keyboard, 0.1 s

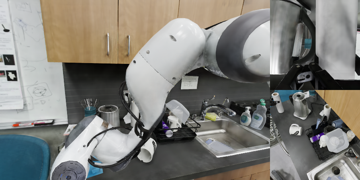R -240 382 522, -31 37 88, -93 7 -36, 60. Camera 549, 1 25 97, 100 -4 0

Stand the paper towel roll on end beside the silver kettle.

> a1 f3 j1 x40
